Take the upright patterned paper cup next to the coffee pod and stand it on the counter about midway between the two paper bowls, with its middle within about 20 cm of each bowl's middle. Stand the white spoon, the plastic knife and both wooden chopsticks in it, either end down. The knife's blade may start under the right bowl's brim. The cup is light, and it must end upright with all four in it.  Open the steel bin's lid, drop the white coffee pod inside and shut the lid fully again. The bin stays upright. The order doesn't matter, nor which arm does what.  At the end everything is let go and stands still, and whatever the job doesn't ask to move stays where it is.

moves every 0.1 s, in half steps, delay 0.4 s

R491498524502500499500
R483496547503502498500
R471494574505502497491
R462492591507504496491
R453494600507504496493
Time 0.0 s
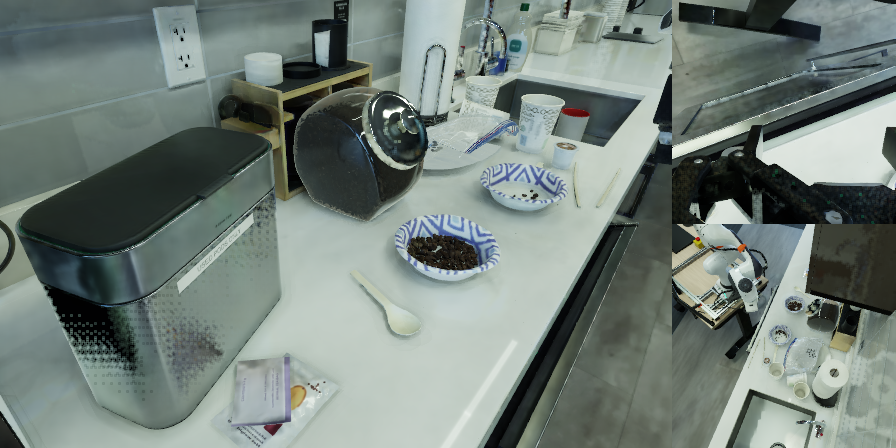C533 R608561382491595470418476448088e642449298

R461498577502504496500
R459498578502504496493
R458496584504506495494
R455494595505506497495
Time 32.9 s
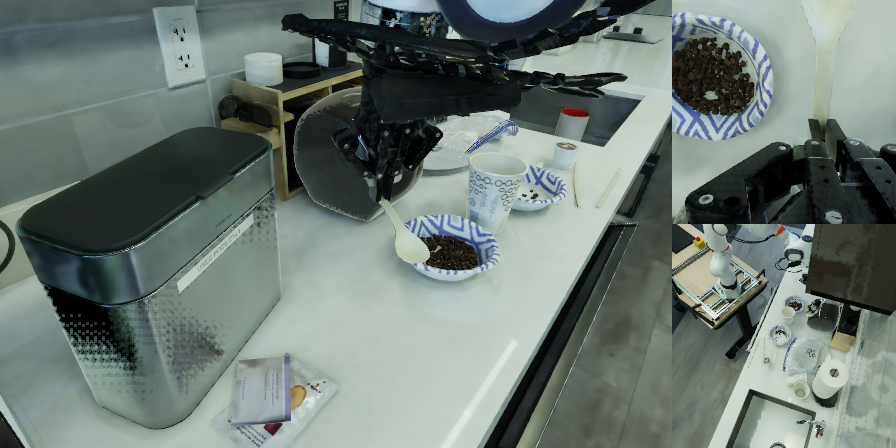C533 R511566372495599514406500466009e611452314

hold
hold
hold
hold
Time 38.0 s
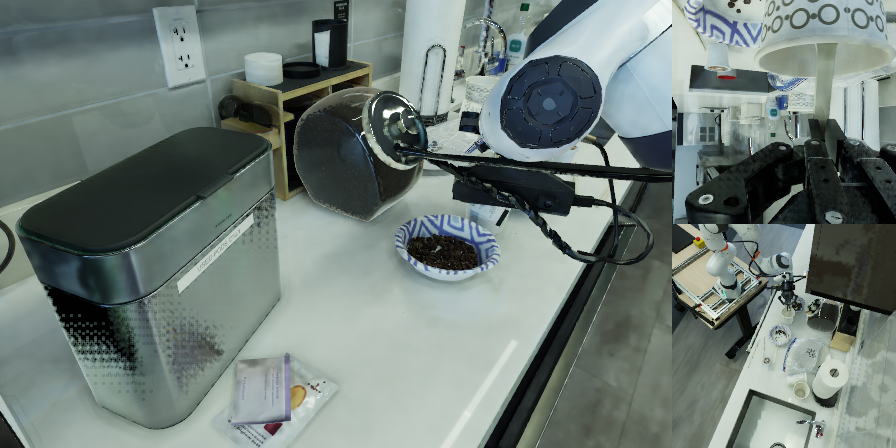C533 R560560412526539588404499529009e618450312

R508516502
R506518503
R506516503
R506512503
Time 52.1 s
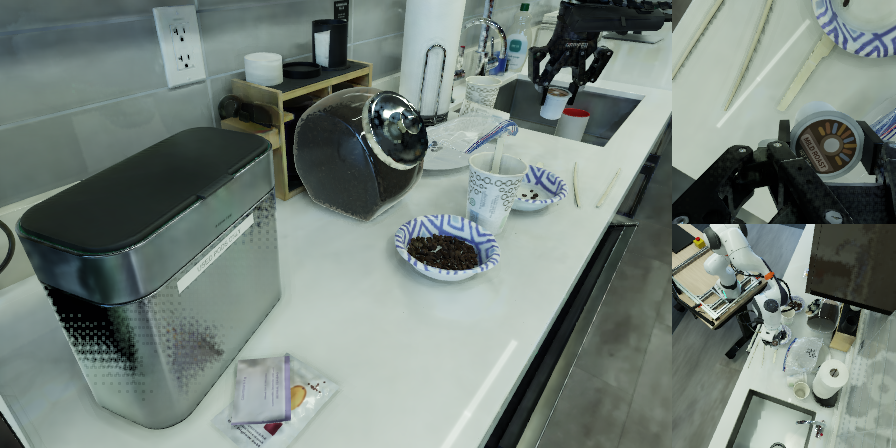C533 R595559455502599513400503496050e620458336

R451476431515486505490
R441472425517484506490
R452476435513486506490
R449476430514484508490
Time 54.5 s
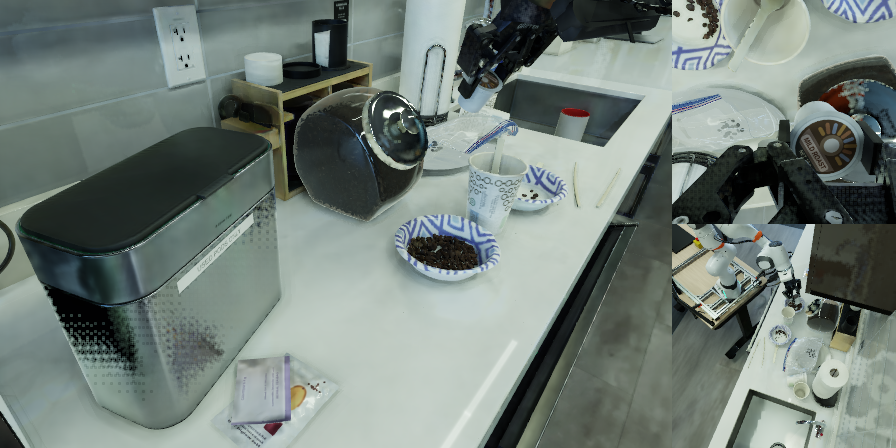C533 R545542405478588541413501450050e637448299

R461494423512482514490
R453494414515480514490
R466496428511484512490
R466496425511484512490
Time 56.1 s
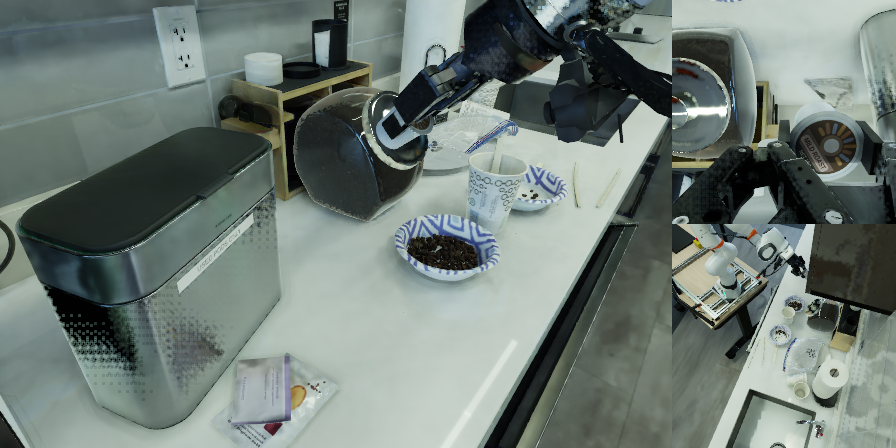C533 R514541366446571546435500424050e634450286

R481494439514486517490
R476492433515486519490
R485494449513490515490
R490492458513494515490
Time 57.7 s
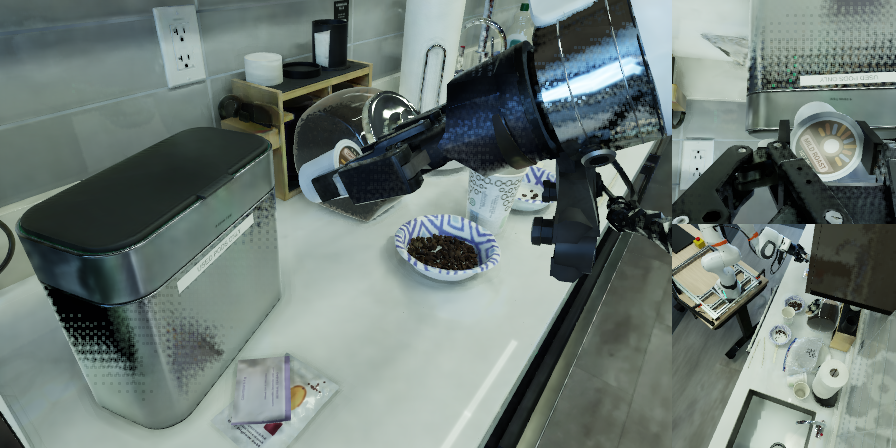C533 R496542337423551539454499411050e618458264

R508488507506502506490
R508490507506502506490
R510488506506502506490
R510492506506502506490
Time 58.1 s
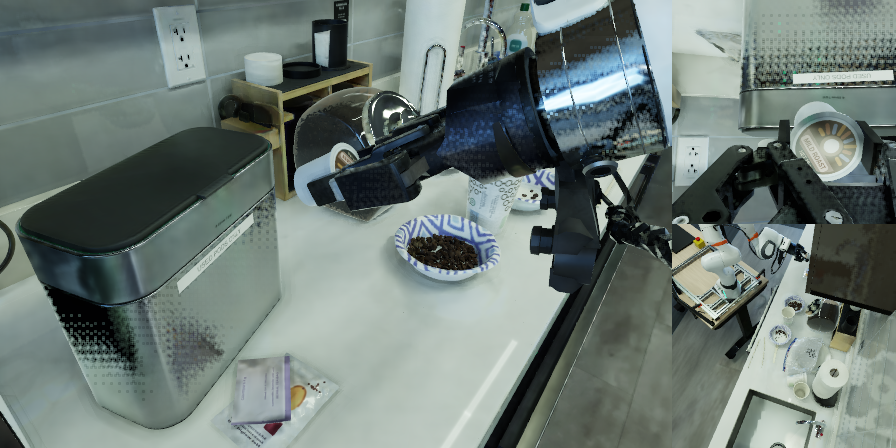C533 R495542335422550538455499411050e617460262

R509494504
R506498503
hold
hold
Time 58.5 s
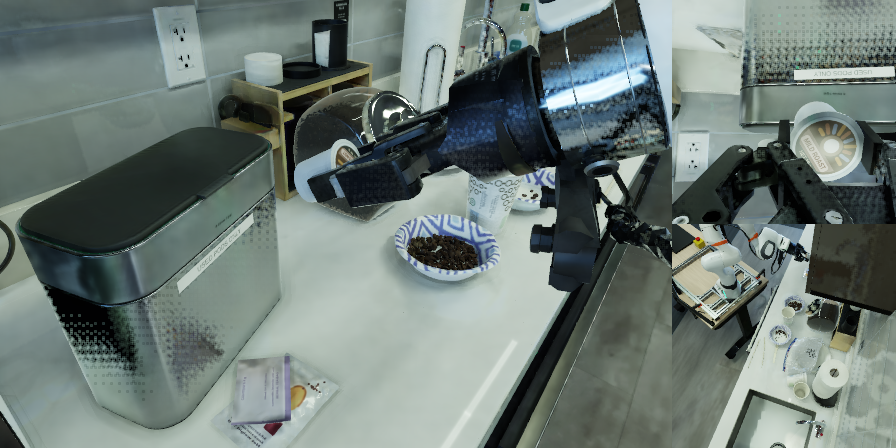C533 R496541336421548539455500411050e616461260

hold
hold
hold
R482514497
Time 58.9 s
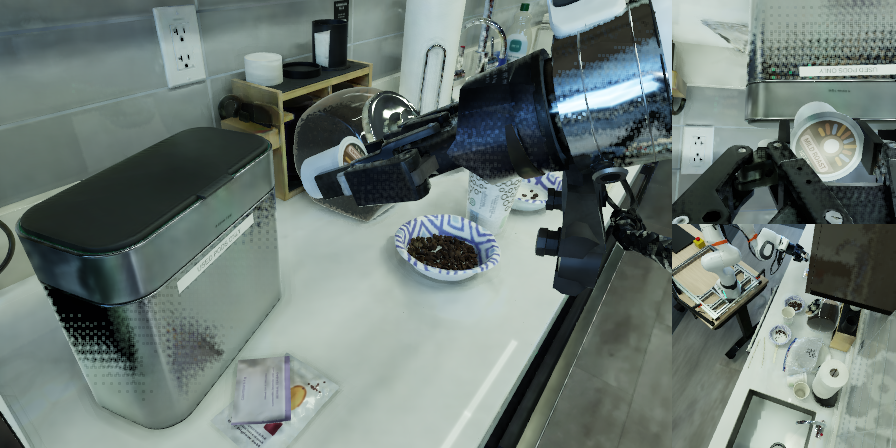C533 R497540336421546541454501411050e616463258

R466526492
R444542490
R427548489
R429540492
R426530496
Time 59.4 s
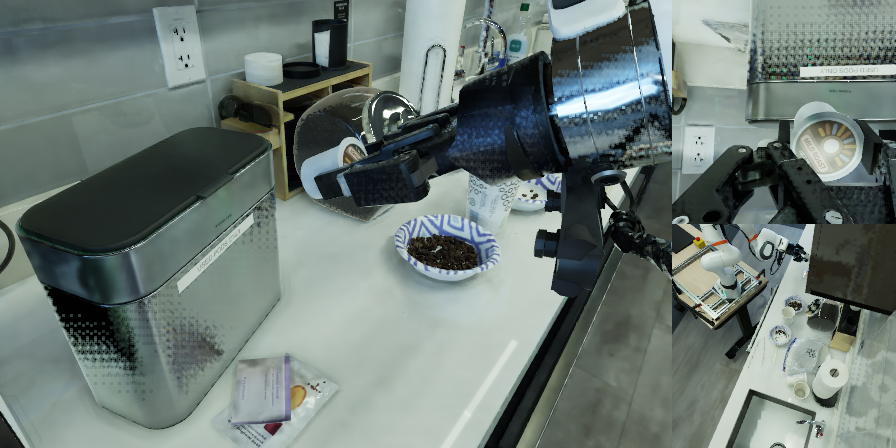C533 R496542336421546541454500411050e613464257

R424520500
R427504505
R432492509
R446474510
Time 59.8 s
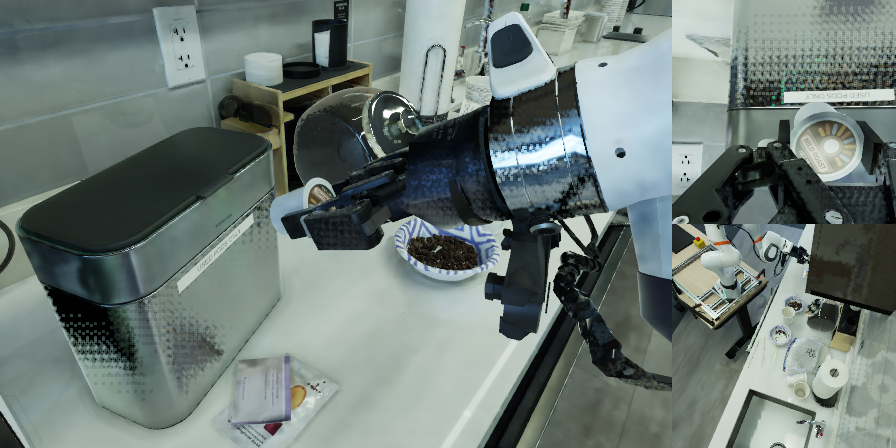C533 R488551334422548540454500411050e603468258

R459462505
R470454501
R477450497
R483444498
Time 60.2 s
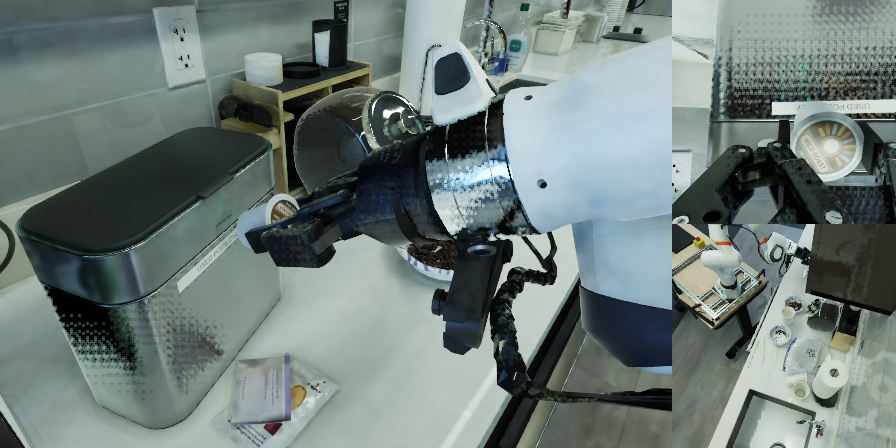C533 R480553336422547540454500411050e596471258

R485438495
R483428494
R481422495
R469420502
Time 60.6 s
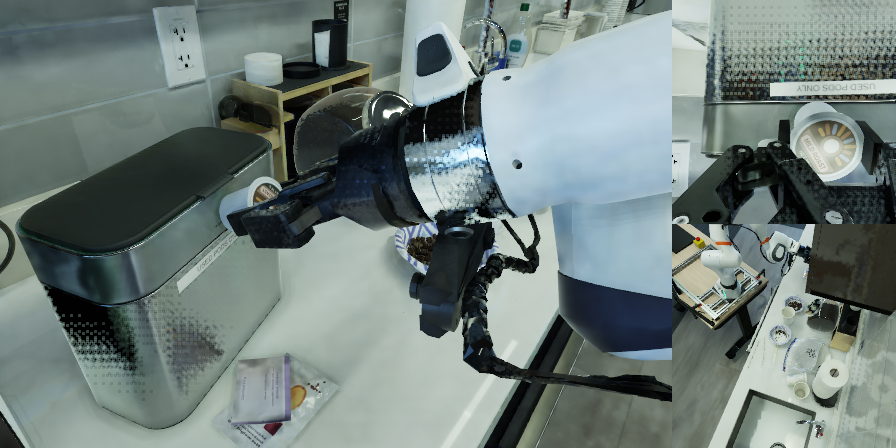C533 R478549337421546541454500411050e596470259

R460424507497496495490
R445444513499496494490
R439460519500496496490
R438472521501496495490
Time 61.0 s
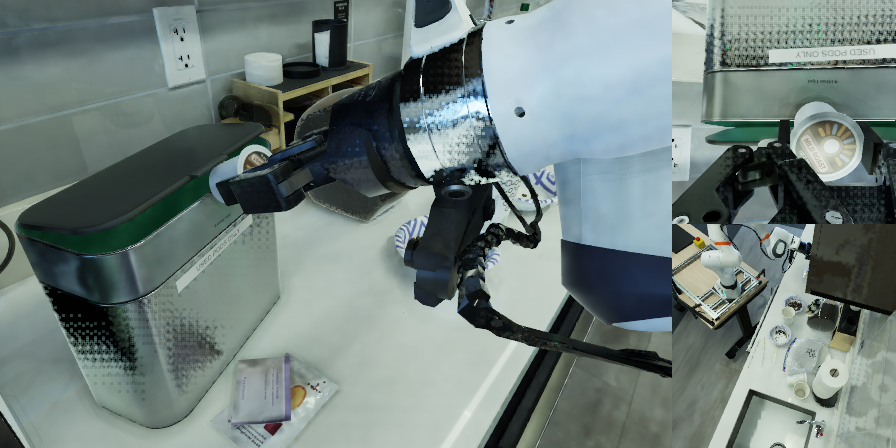C533 R476540337421545542453499412050e600467261

R451482519503496494490
R456484516503496494490
R460482514504496495490
R461482513504496495490
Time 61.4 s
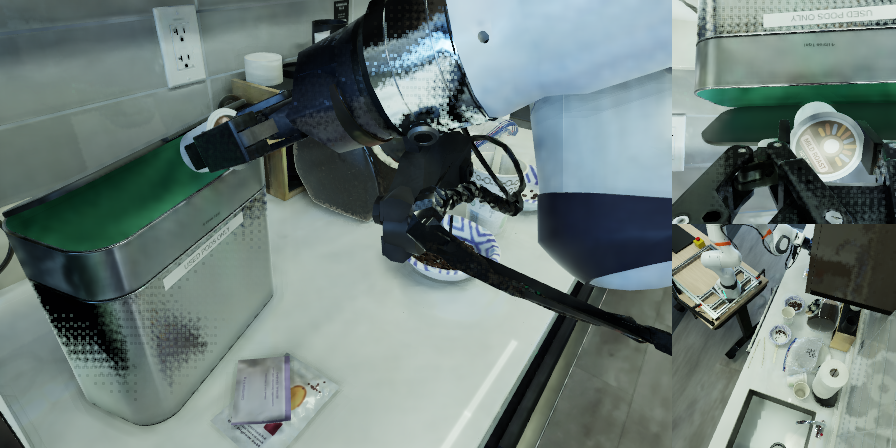C533 R469535339421546541453498412050e600464266

R463482512504496495490
R465480511504496495490
R466478513504496495490
R467476512502496496490
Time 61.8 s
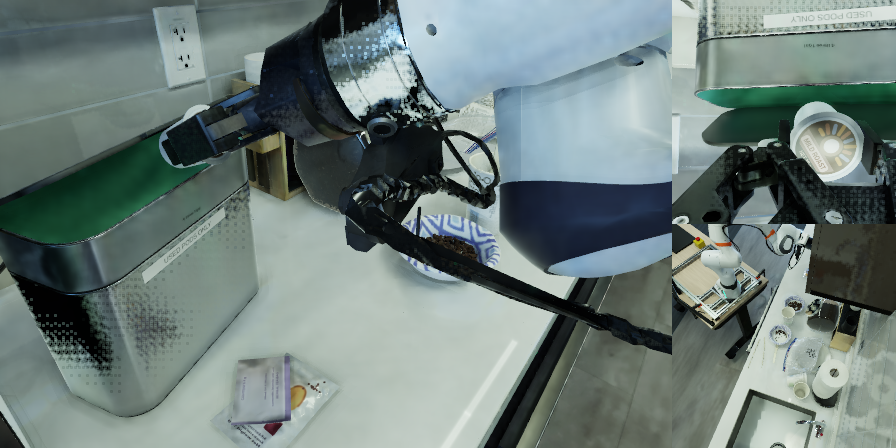C533 R465536340421546541453498412050e597464269

R469474511503496498490
R474474508503496498490
R481474506503496498490
R484474504503496498490
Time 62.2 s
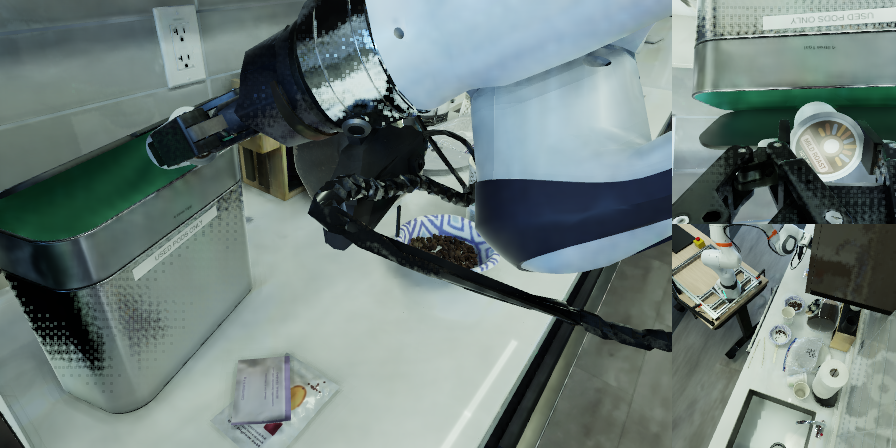C533 R462537342422547541453498412050e594465270

R488474502503496498490
R488472502503496498490
R488472502503496498490
R490474503
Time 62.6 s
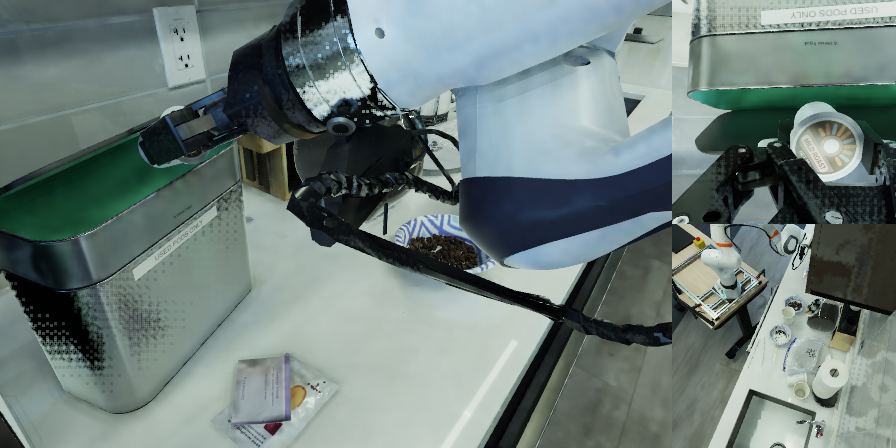C533 R460537342422547541453498412050e593465271

R495482503
R499490503
R504496502
hold
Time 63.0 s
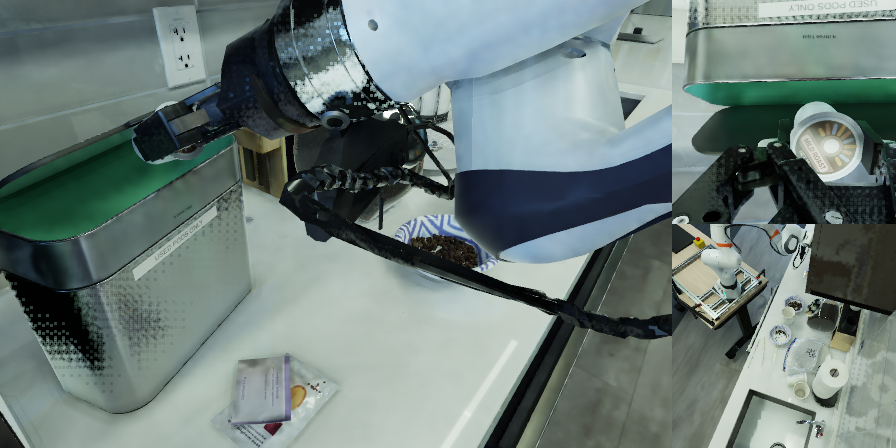C533 R459535342421547541454499411050e593465272

R503502501
R503504501
R502504499
R502504499
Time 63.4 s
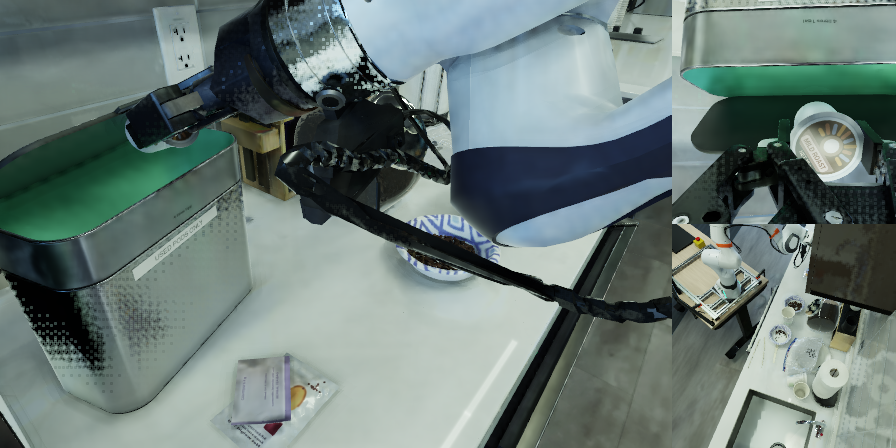C533 R458533343421547540455500411050e594463274

R502504499
R502504499
R502504499
hold
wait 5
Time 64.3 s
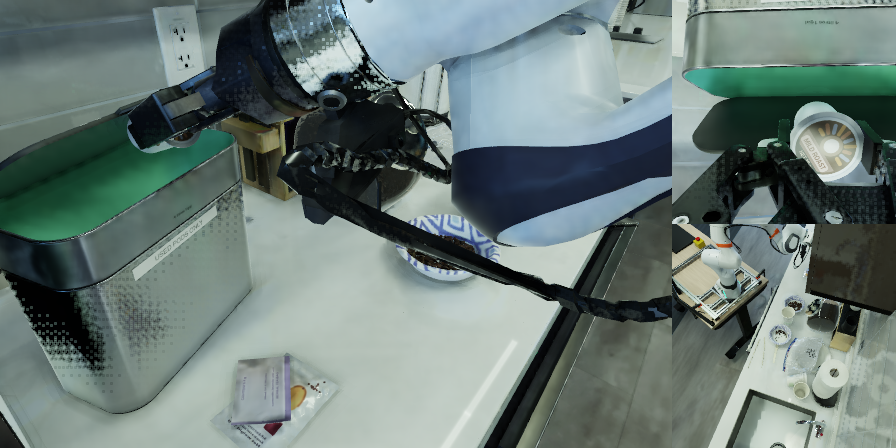C533 R458533343421547540455500411050e594463274

hold
hold
R501490502
R503482501
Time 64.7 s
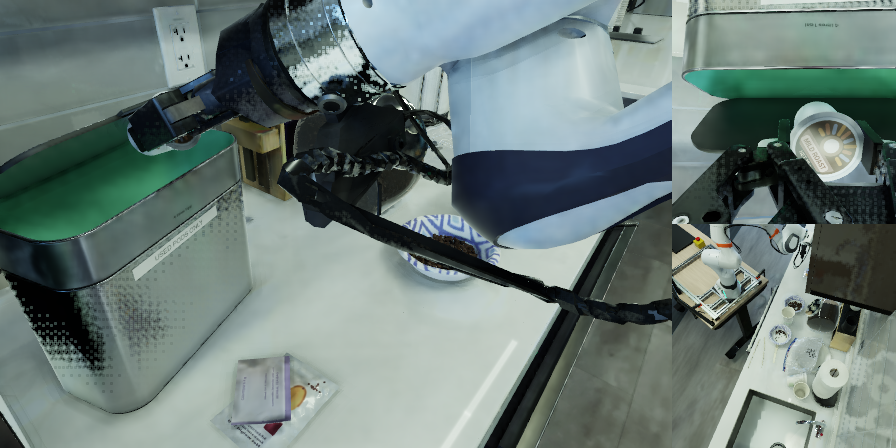C533 R459534343421547540455501411050e594464274

R498468504
R491460505
R470472512
R449482520
R445508520
R446530522
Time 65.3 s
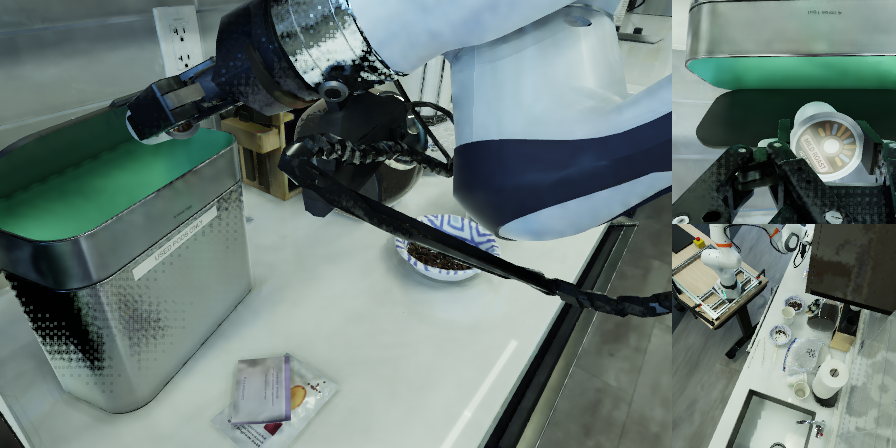C533 R459530343421546541454501411050e594463274

R462546515
R473550509
R479542503
R481536499
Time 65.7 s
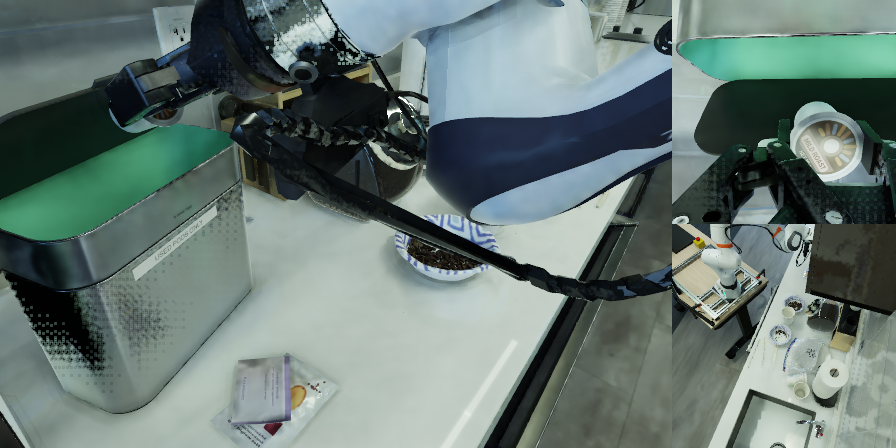C533 R453531346422547541453500411050e592464276

R481528499
R482520501
R482516501499498505490
R484512500497498506490
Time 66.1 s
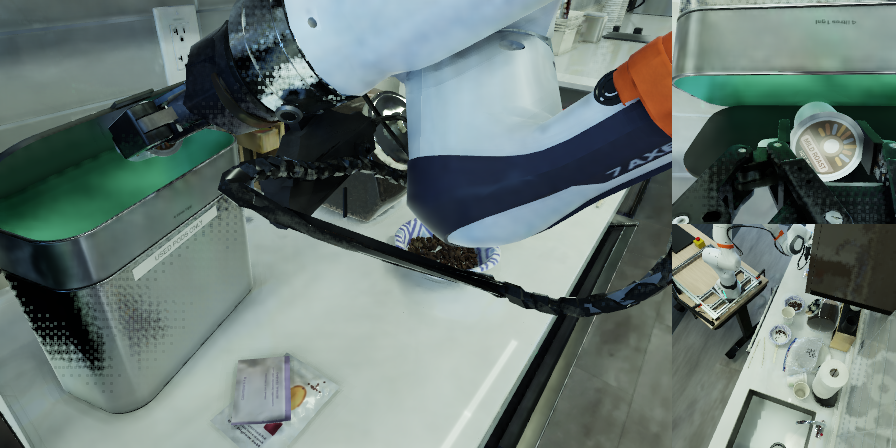C533 R452539347423548541454502411050e587467277

R484508500497498506490
R484510500497498506490
R484512500497498506490
R485516502496498505490
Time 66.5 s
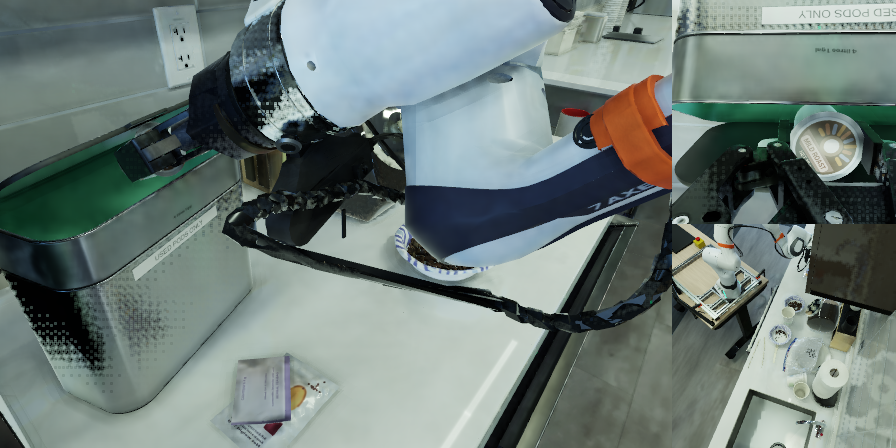C533 R452543347423548542454503411050e584470275

R487514501
R488514500
R487506498
R486500496496498505490
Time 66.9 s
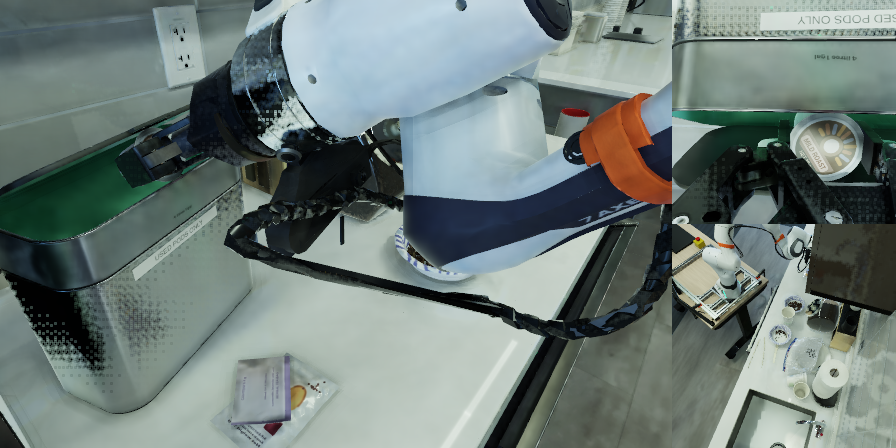C533 R452543347422547541454502411050e583471274

R485498497496498505490
R485498497496498505490
R486496499496498505490
R489494501
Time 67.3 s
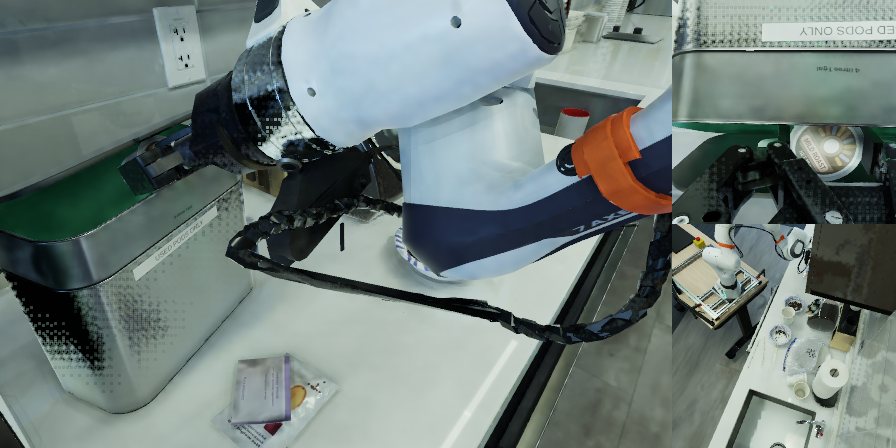C533 R452545347423548542454503411050e582472274

R492492502
R496494500
R499496498
R501498497
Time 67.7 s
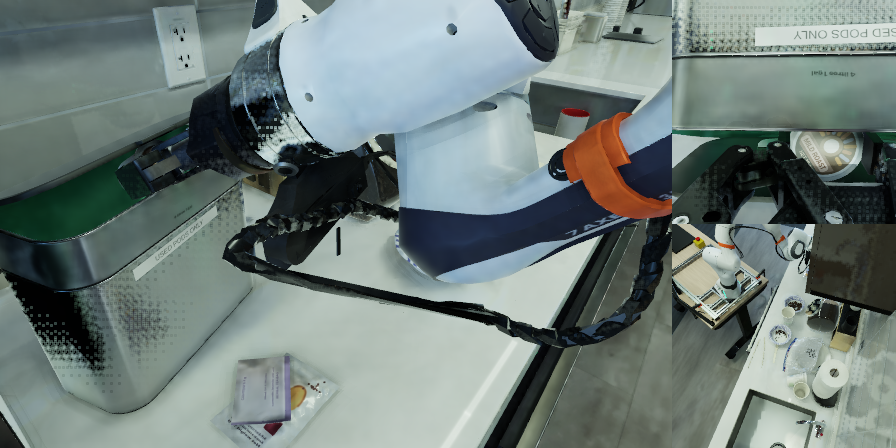C533 R451546347422548540454500411050e581472275

hold
hold
hold
hold
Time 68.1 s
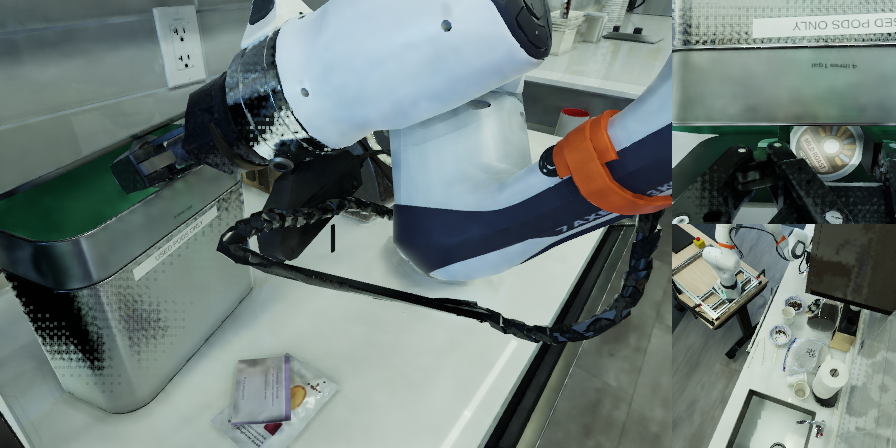C533 R450545347421547540455500411050e581472276

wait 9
R507500496
R513500495
R521500493
R530500492
R534498495
R534498495
R533500497
R533500497
R533502497
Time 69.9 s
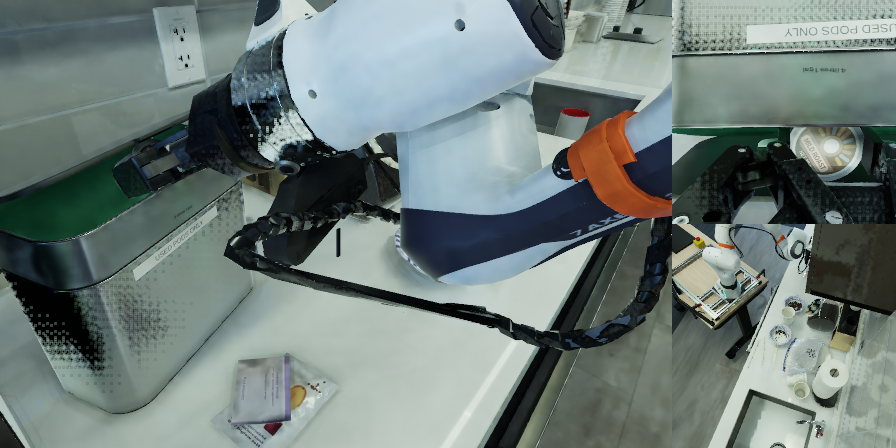C533 R452545345421547539455499411050e583472275

R533502497
R529502498
R523502501
R518502503
